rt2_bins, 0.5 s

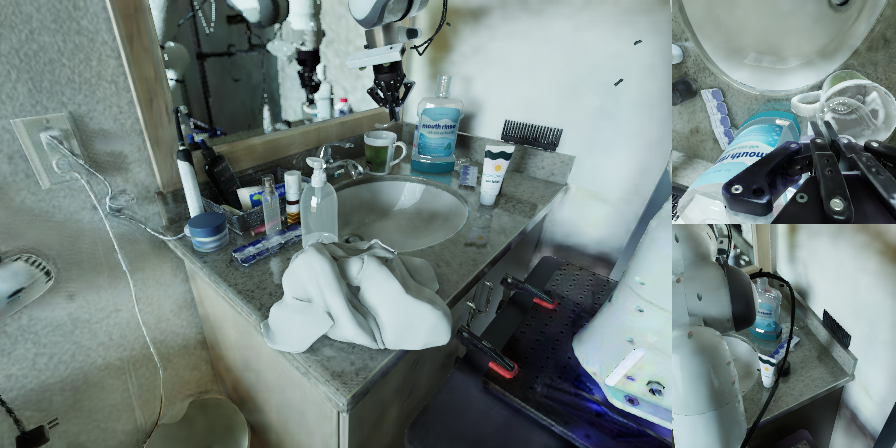R 620 -245 166, -17 -13 -98, 96 21 -20, 8. Camera 85 544 382, 60 -62 -51, -72 -69 0

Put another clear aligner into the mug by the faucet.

0 141 126 126 128 133 138 255
